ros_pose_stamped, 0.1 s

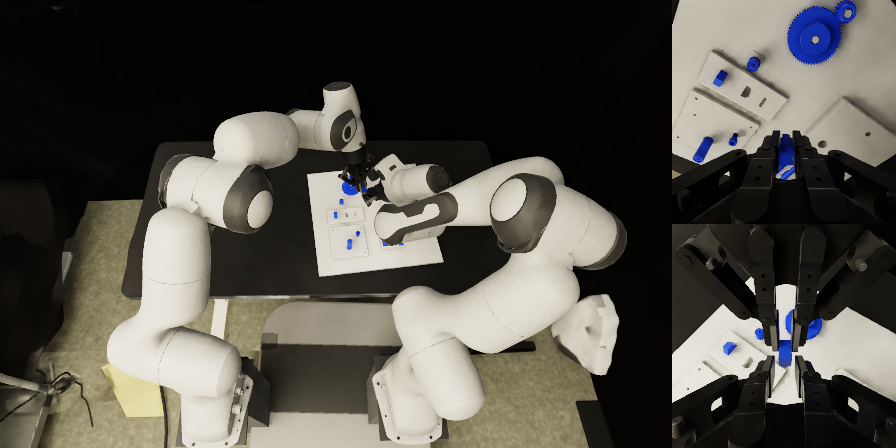R 515 -175 125, 45 39 -80, 66 -75 0, 19. L 545 -150 125, -25 -22 -94, 65 -76 0, 12. Camera -182 -46 1140, 50 -2 -86, -3 -100 1
right_pose: {position: {x: 0.5153, y: -0.1754, z: 0.1246}, orientation: {x: -0.889, y: -0.333, z: -0.296, w: 0.108}}
right_gripper: {position: 0.0195}
left_pose: {position: {x: 0.5450, y: -0.1502, z: 0.1251}, orientation: {x: 0.924, y: 0.343, z: -0.160, w: 0.059}}
left_gripper: {position: 0.0117}

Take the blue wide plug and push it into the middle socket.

right_pose: {position: {x: 0.5149, y: -0.1760, z: 0.1248}, orientation: {x: -0.890, y: -0.332, z: -0.293, w: 0.110}}
right_gripper: {position: 0.0322}
left_pose: {position: {x: 0.5449, y: -0.1502, z: 0.1252}, orientation: {x: 0.924, y: 0.343, z: -0.160, w: 0.059}}
left_gripper: {position: 0.0003}
